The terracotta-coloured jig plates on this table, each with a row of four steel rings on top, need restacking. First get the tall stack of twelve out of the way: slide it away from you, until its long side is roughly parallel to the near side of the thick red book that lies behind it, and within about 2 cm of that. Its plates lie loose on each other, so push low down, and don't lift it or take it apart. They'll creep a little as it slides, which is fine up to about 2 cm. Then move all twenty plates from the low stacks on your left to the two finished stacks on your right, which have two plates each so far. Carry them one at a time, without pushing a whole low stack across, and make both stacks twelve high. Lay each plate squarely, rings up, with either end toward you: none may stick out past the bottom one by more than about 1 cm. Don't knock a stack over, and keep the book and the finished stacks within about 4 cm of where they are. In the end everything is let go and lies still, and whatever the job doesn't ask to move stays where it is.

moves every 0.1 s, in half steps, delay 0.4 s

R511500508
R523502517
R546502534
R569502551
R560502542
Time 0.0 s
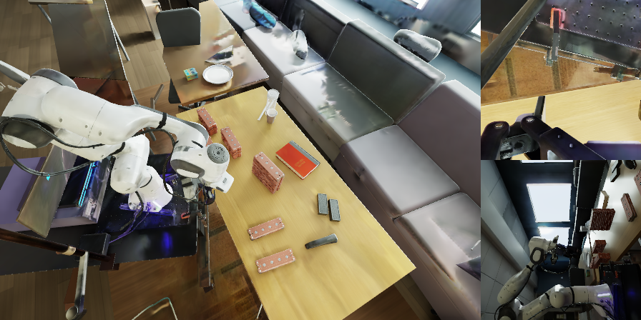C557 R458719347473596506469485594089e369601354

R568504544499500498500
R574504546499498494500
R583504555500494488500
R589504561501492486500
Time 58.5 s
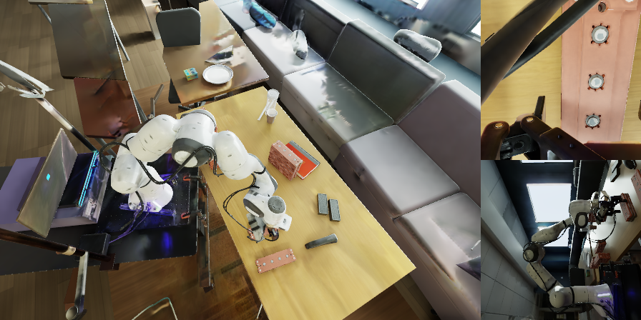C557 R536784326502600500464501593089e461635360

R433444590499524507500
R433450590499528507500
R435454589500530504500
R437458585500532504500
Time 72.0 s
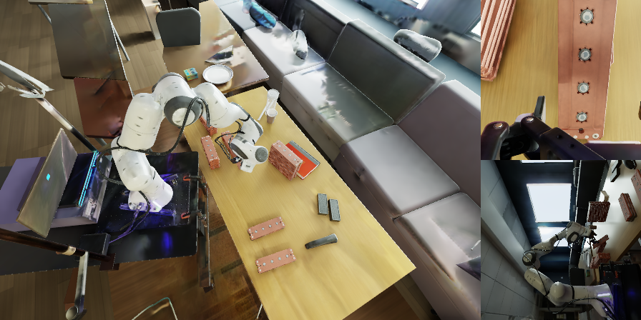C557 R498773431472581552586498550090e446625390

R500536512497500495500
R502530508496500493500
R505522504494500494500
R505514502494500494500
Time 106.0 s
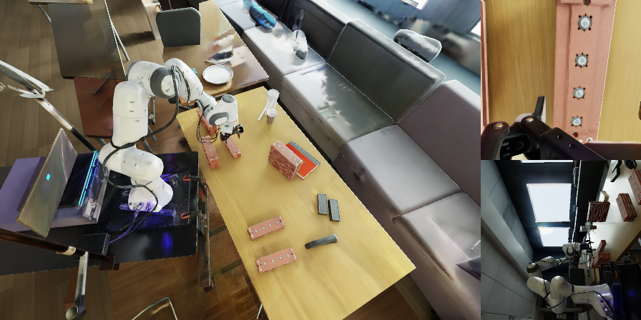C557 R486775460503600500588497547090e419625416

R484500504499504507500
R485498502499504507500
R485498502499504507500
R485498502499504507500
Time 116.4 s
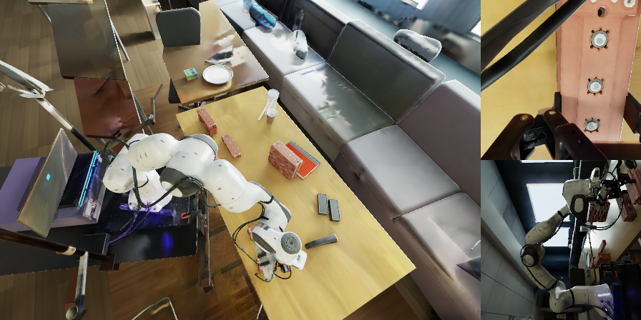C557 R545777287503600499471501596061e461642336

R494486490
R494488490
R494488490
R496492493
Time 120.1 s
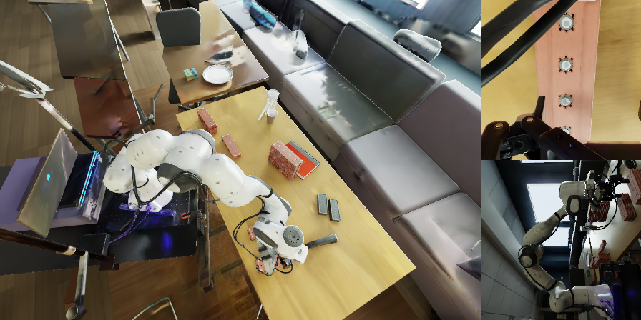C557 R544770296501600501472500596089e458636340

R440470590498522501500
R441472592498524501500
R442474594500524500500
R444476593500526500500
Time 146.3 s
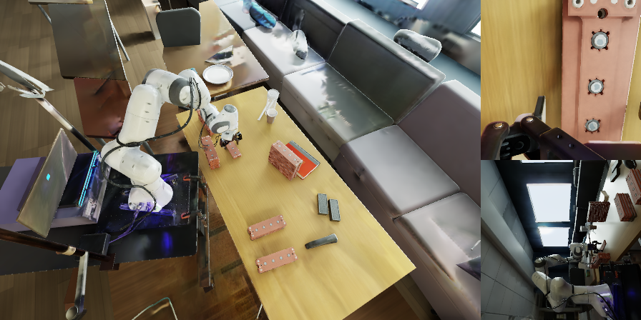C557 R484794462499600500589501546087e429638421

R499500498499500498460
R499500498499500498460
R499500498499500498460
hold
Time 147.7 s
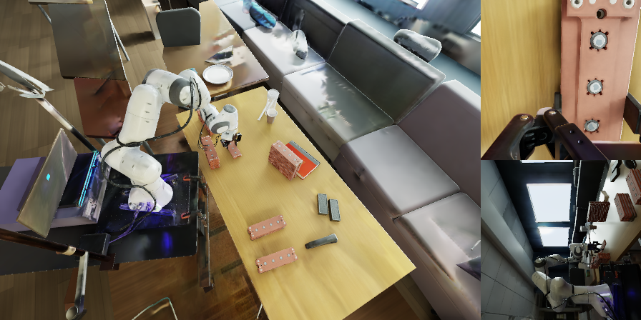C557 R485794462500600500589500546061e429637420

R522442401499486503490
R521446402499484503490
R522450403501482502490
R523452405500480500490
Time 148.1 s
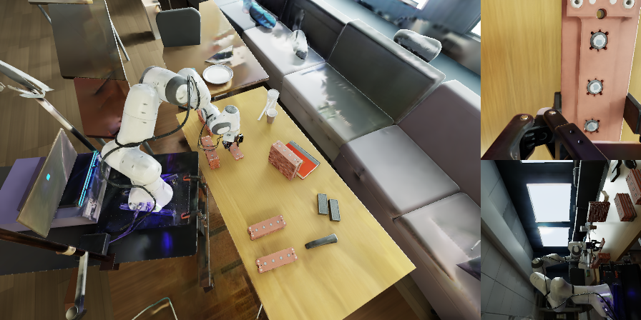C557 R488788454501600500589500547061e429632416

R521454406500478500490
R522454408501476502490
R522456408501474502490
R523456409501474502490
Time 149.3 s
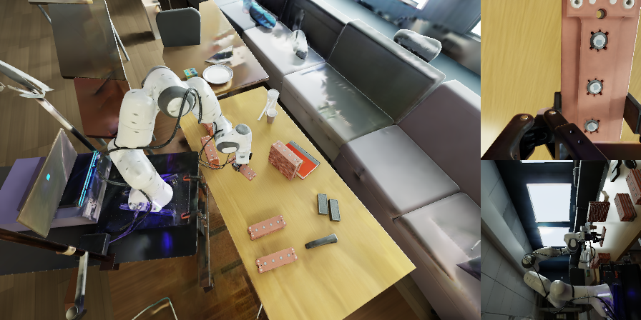C557 R503778410500600499571501571061e438620394

R524466411501468502490
R525466413501468502490
R523466414501468502490
R521466415501468502490
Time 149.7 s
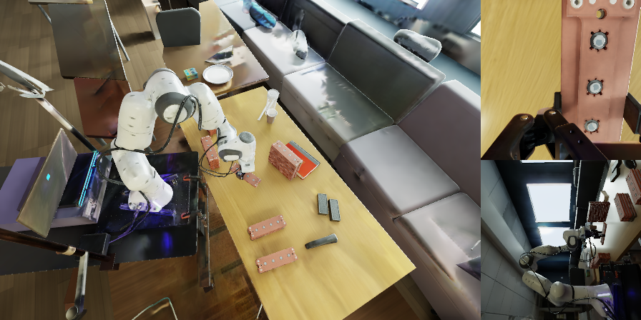C557 R508776395500600499559501581061e441618385

R523468414501468502490
R526468415502468503490
R529468415502466503490
R530470415500466504490
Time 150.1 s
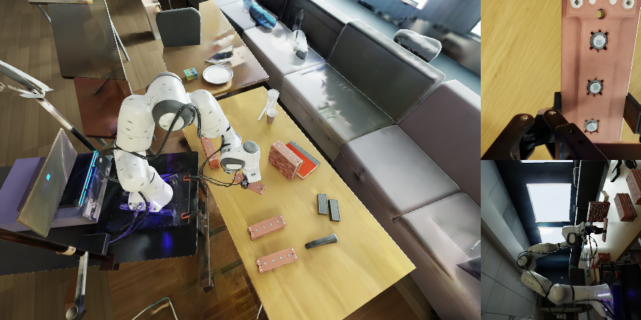C557 R512774381501600499546500589061e443617378

R532470414500468504490
R532470414500468504490
R532472414500468504490
R534476413500468504490
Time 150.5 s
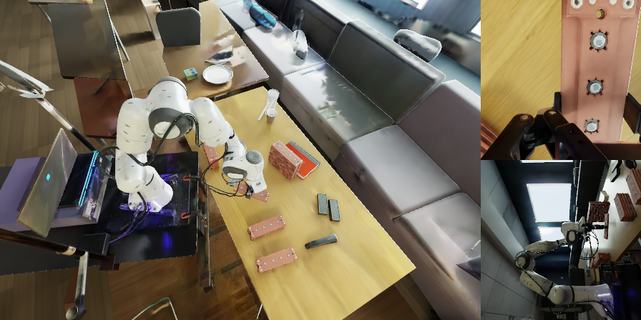C557 R516772367502600499531500595061e444617370

R533478411500468504490
R535482410500470504490
R536486409500470504490
R536488409500470504490
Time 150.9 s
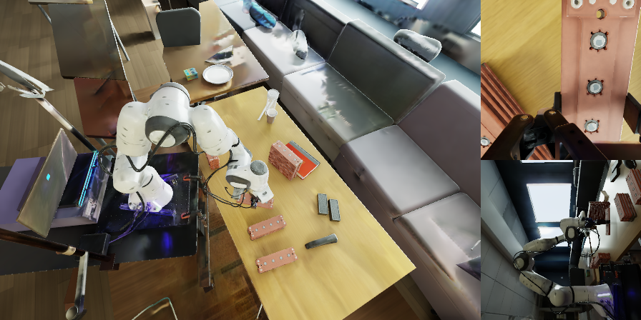C557 R521770353502600499517500599061e445617364

R538490408498472505490
R540492407498472505490
R540492407498472505490
R540492407501474506490
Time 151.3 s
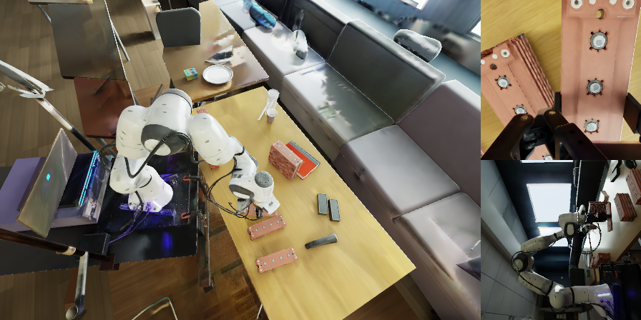C557 R525768340503600500503500600061e446618357

R541494404501474506490
R541494404498476505490
R541496401498476505490
R541498404498478505490
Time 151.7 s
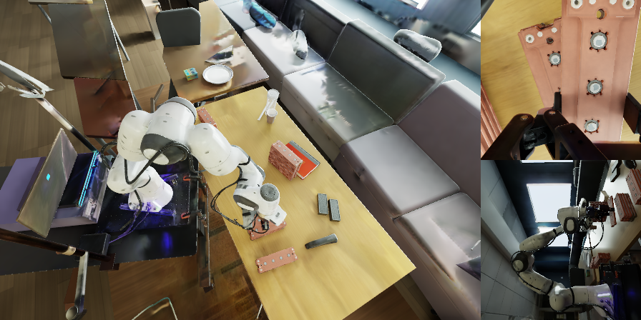C557 R529768326502600500490500599061e448621351

R541498404500480504490
R541500404500480504490
R539502405500482504490
R531500428498486505490
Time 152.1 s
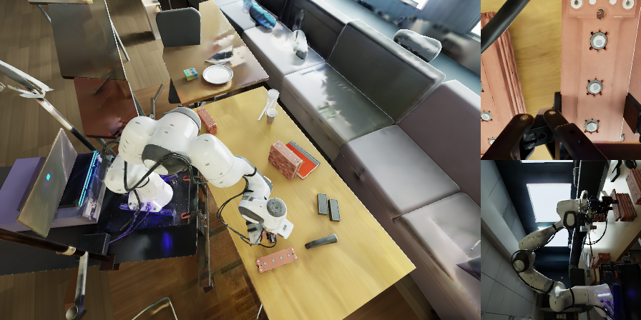C557 R534768312502600500479501598061e451625344

R529504436498492505490
R527504446498494505490
R525504450498496505490
R520500454498496505490
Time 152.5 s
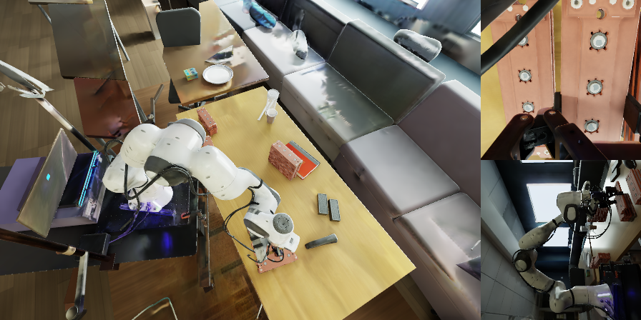C557 R539768299503600500472501596061e453630339

R516502459498496505490
R514502463501496506490
R511502466501496506490
R510500469500498504490
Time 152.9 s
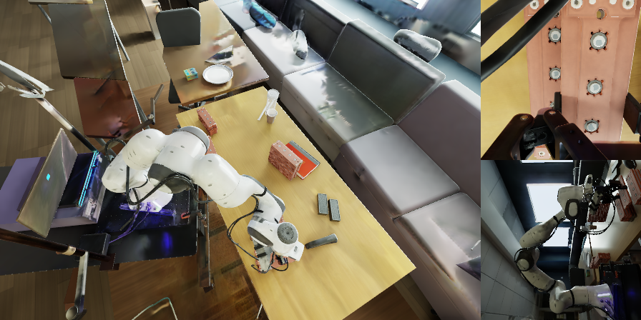C557 R542770293502600500471501596061e455634335

R509498475
R509500479
R508504482
R506504483500498504490
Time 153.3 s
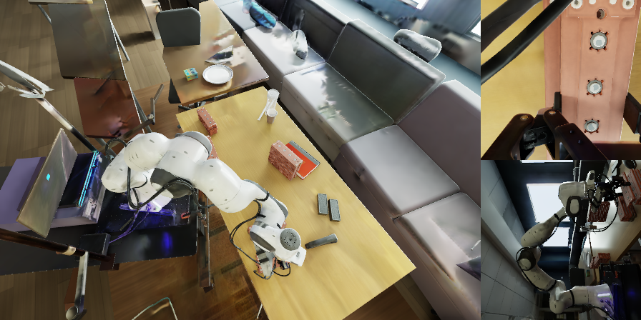C557 R543772289502600500470501595061e456637333

R506500485500498504490
R504496486500498504490
R503492489500496504490
R503490489500496504490
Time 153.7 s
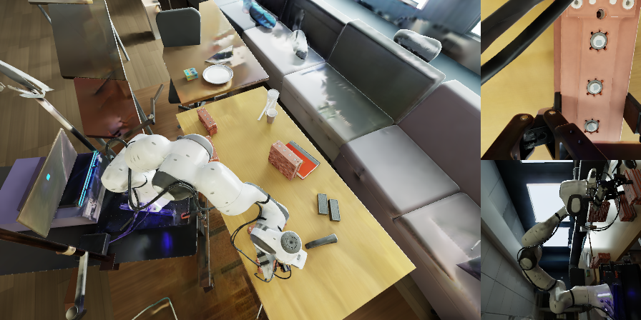C557 R544773287502600500470501596061e457638332

R501490490
R501494493
hold
hold
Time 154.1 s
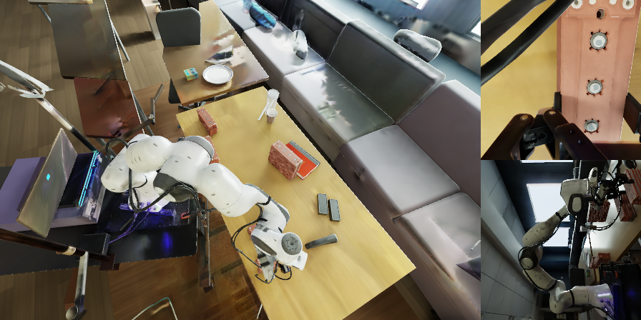C557 R544773287501600500470500595061e457639332

R499504503
hold
hold
hold
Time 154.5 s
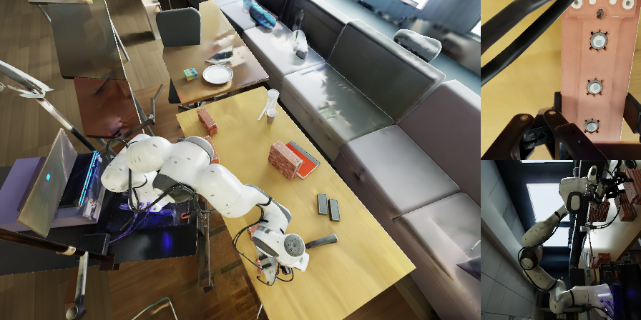C557 R544773286500600500469500595061e457640331

hold
hold
R497506499
R497516499
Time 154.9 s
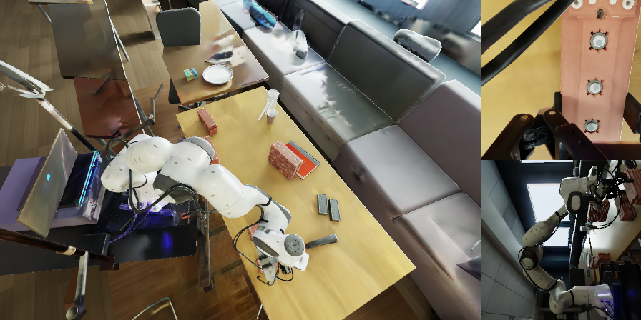C557 R544773286500600500469500595061e457640331

R497516499
R499512498
R501508497497502499514
R503504496497502499512
R504502495497502499512
R503504496499502498505
R501506497
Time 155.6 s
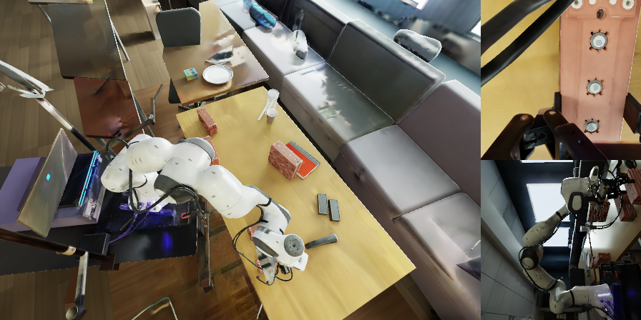C557 R543775286499600501469499595061e458641331

R499506498
R499506498
R499504498
hold
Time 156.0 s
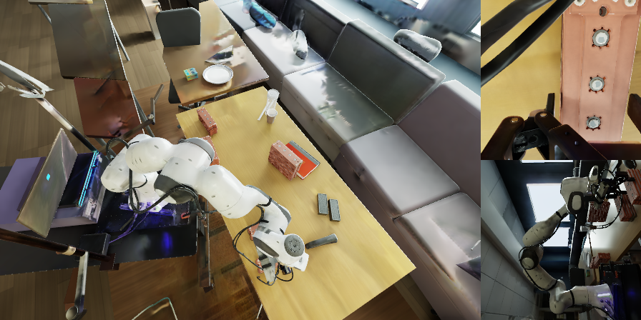C557 R544774286500600500468500595073e458641331

hold
hold
R497486504500500500517
R498472508500500500517
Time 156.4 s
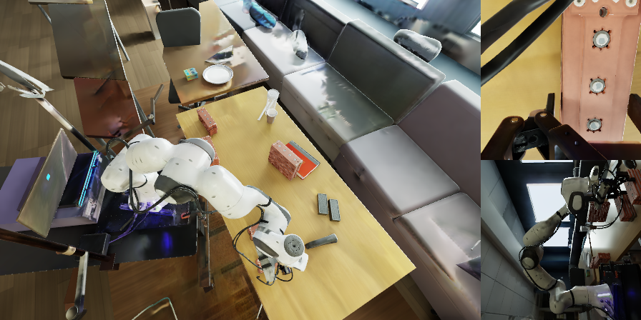C557 R544775286500600500469500595073e458641331

R492452527500502500514
R488432548500502500505
R479426573501504502500
R468426591501508502500
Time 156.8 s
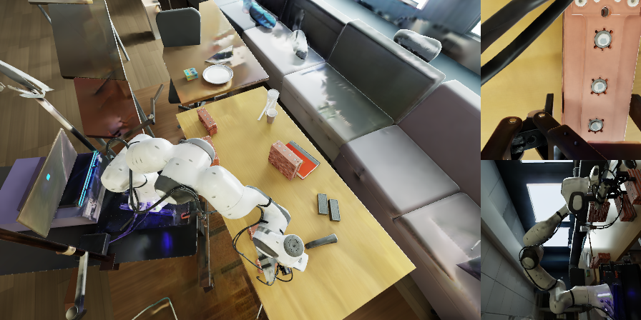C557 R544775285500600500469500595085e458640332

R456436602500512504500
R447446603500514504500
R445454599499516503500
R444460597499518503500
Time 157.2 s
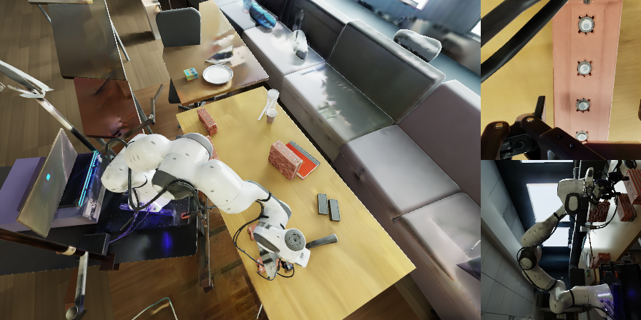C557 R546768292502600500472501596089e456635335

R442462597500520500500
R443464596500522500500
R442466597500522500500
R442468597500524500500
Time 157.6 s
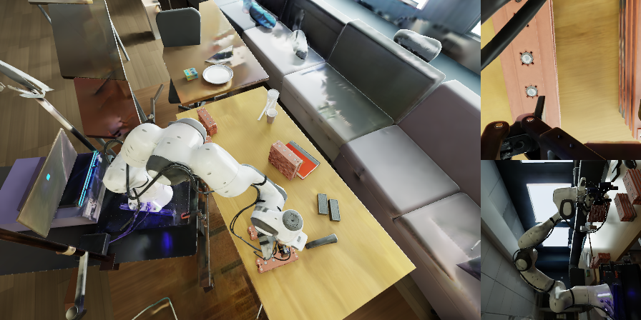C557 R542762306500600500479500598089e452627342

R442470597500524500500
R441472595500526500500
R438472594500528500500
R439474591502528499500
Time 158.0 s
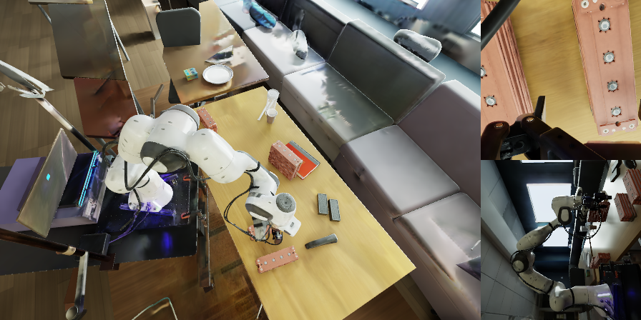C557 R537759320500600499491501600089e448621349

R437474592502528499500
R437476592502530499500
R436476591502530499500
R436478591502530499500
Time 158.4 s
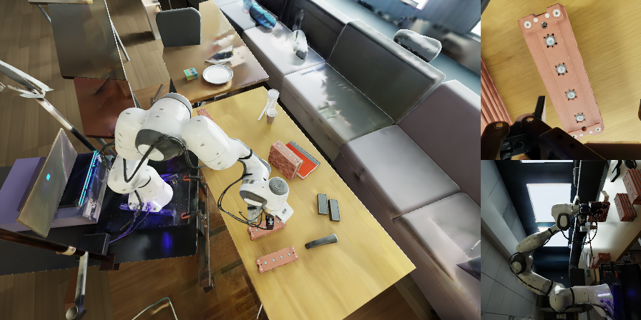C557 R532758332500600499502501600089e444617354

R435480589500530500500
R436480586500532500500
R435480584500532500500
R435482584500532500500
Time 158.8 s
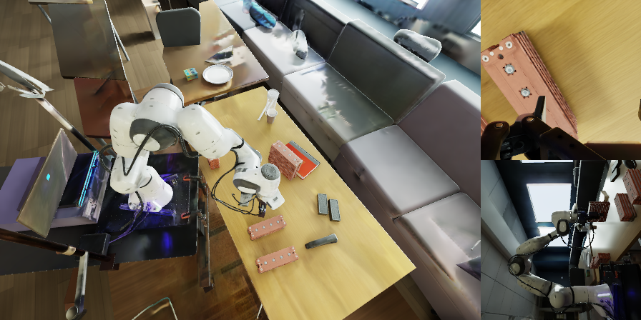C557 R525757348500600499519501598089e439612360

R433482581500530500500
R433484581500530500500
R430484580500530500500
R431484577500530500500
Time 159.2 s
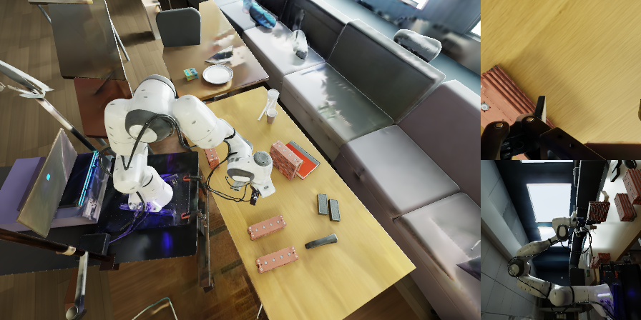C557 R519756360500600499534501594089e435609364

R431484577500530500500
R430486576499530498500
R429486574499530498500
R429488574502530499500
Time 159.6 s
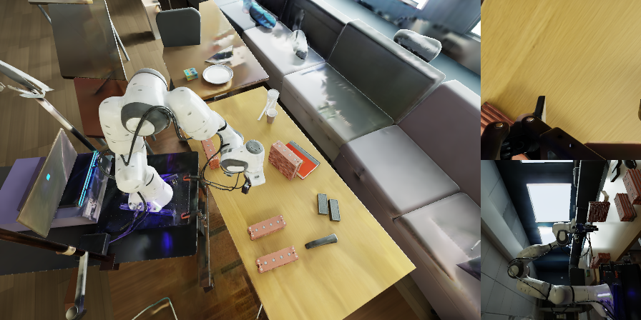C557 R510756374499600500550501586089e430607369

R427488575502530499500
R428488572502528499500
R426488573500528500500
R426490573500528500500
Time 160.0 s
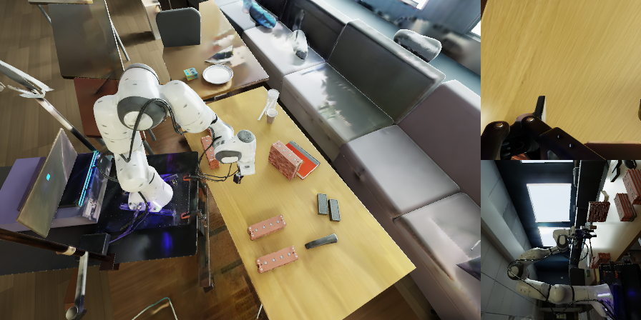C557 R502756387499600499564501577089e426605372

R426490573500526500500
R426490573502526499500
R425492571502524499500
R424492570500524500500
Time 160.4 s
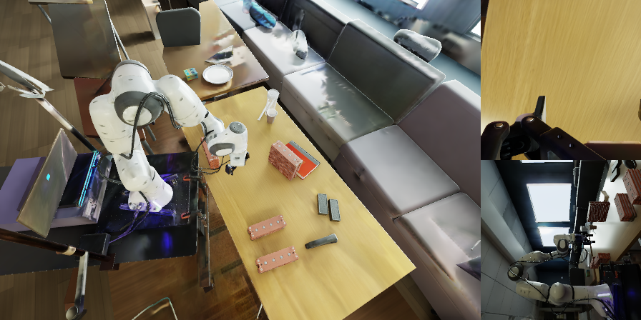C557 R495756397499600499573501568089e422604374

R423494568500522500500
R423494568500522500500
R422494566500522500500
R421494564500520500500
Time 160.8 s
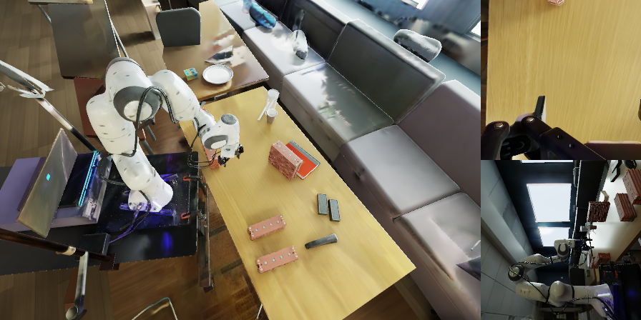C557 R484757411500600500583501556089e419603377

R421496564502518499500
R422496562502516499500
R423498559500514500500
R428498552500512500500
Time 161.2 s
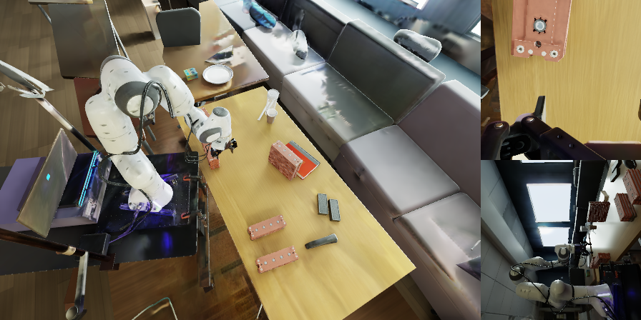C557 R474758422499600499589501546089e416603380

R443498538500508500500
R452500529
R458500523
R461502520
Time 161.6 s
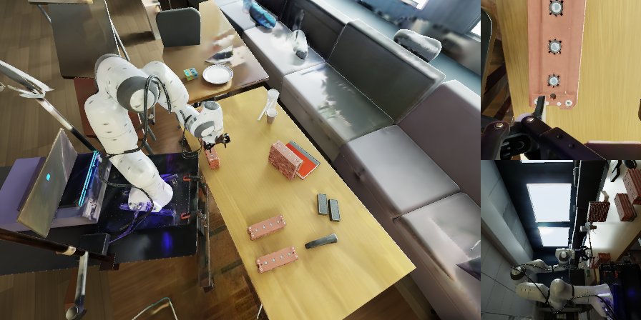C557 R465758431500600500592500539089e414603382

R464502518
R469504515
R474506510
R475506509
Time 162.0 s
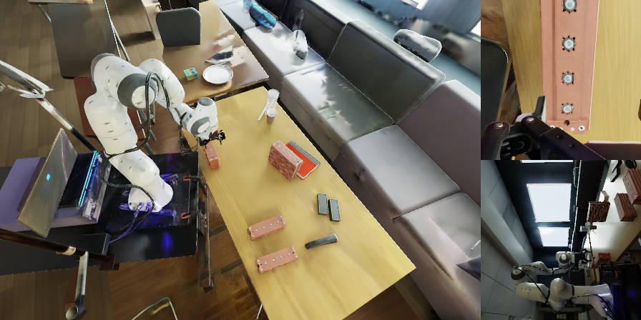C557 R458759438500600500593500536089e412603384

R477506508
R477506508
R479506507
R484504504
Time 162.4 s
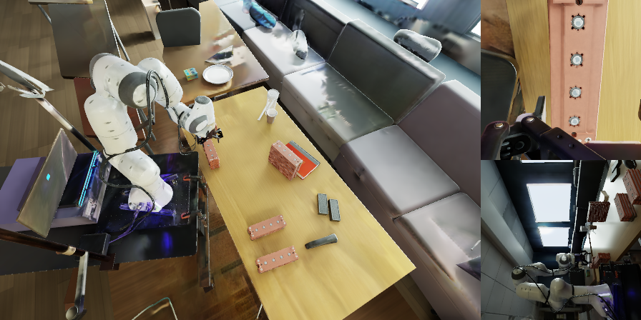C557 R455759440500600500593500536089e411603385

R487502501
R490502499
R492500498
R492500498
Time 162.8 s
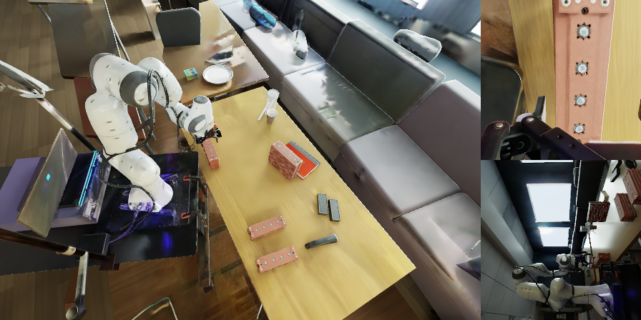C557 R453760442500600500593500536089e411604386

R492500498
R492500498
R492500498
R495500498
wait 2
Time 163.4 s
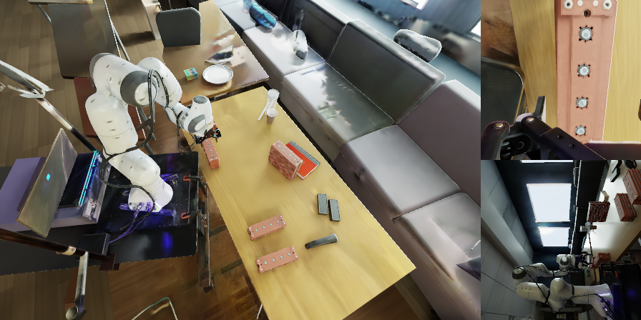C557 R452760442500600500593500536089e411604386

hold
hold
R502516499
R502536499
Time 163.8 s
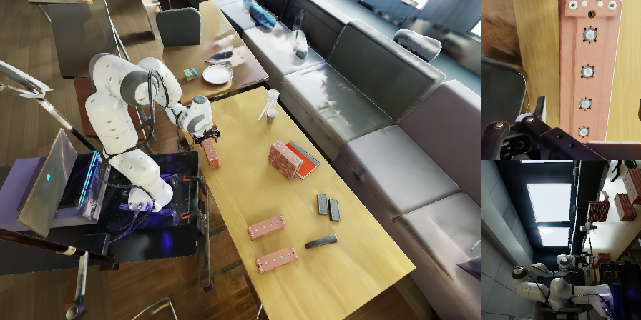C557 R451761442500600500593500537089e411604387

R502556499
R502570499
R503564501
R505552504
R507532508
R510518510
R509508511
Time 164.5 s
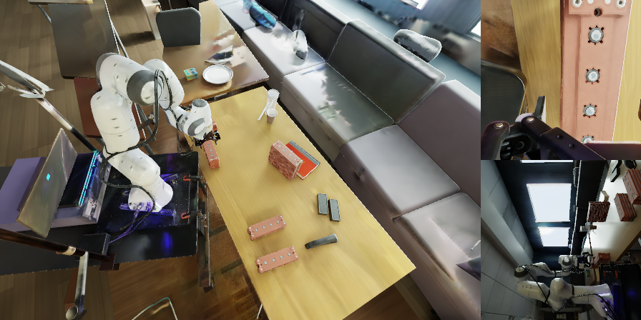C557 R451768441500600500593500537089e414606391

R509504511
R508504510
R508504510
R507506508500500500460
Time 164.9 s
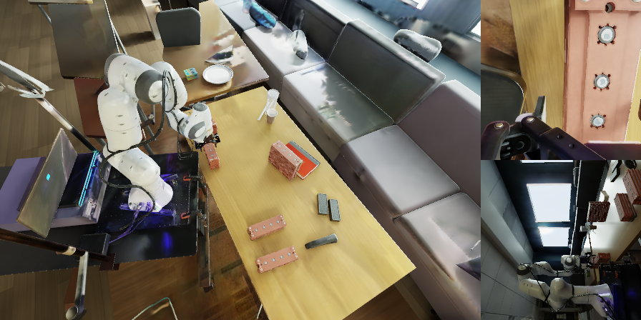C557 R451771440500600500593500537089e417609395

R505506504500500500460
R503504501498500501460
R500502500500500500460
R500500500500500500460
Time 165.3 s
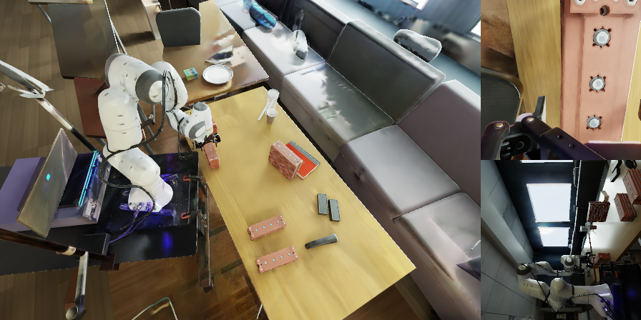C557 R451771441500600500593500537087e417609395

R500500500500500500460
R500500500500500500460
R500500500500500500460
hold
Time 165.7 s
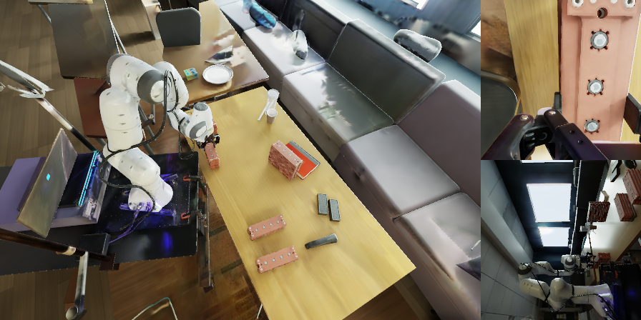C557 R452772442500600500593500537061e417610396

hold
hold
hold
R502484499
R502468499
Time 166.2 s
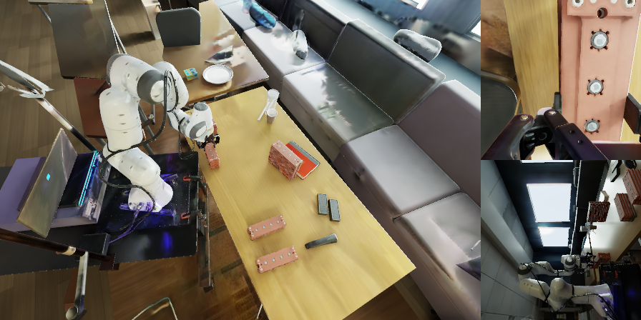C557 R452772442500600500593500537061e417610396

R518450483
R535436464
R551434444498496501490
R560438428498492501490
R563448415499486503490
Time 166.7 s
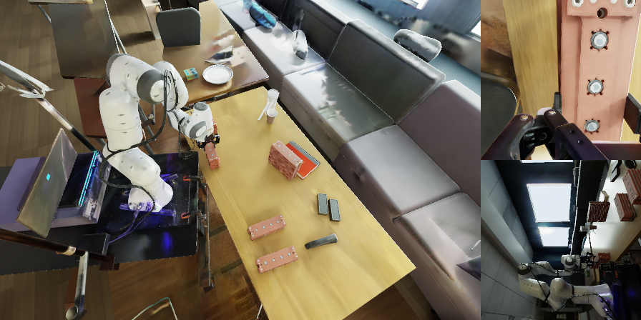C557 R452771442500600500593500536061e417609395

R560458410499480503490
R555464410499476503490
R553468411499470503490
R553470414501468502490
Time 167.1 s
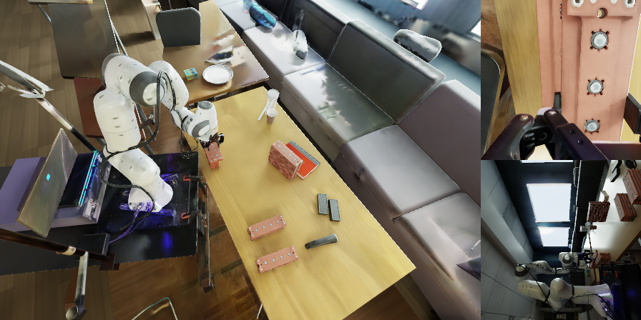C557 R462765436501600500592500538061e416606389

R551472415501466502490
R550474413499464503490
R548476414499462503490
R548476418499462503490
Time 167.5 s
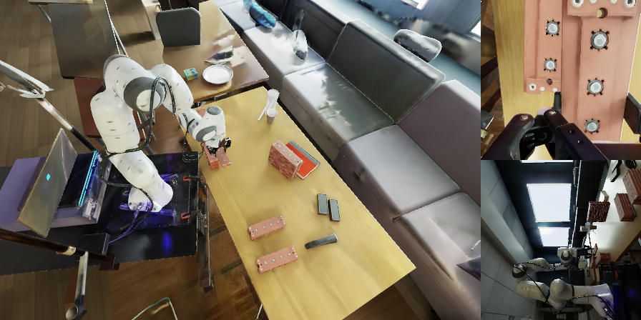C557 R472762424500600500587500549061e418605384

R551476419499460503490
R553478418499458503490
R550480424501462502490
R550482424501460502490
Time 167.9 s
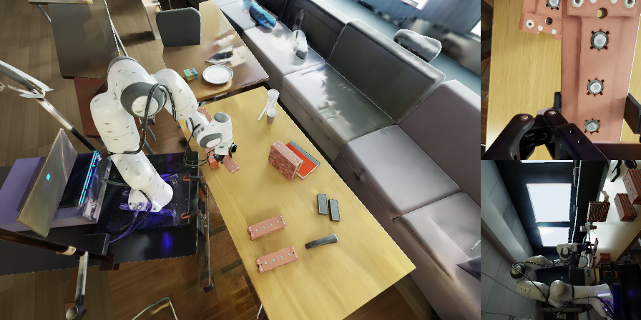C557 R480762414501600500578500562061e420605380

R550486422499458503490
R545488429499462503490
R549492427499460503490
R550494424500458504490
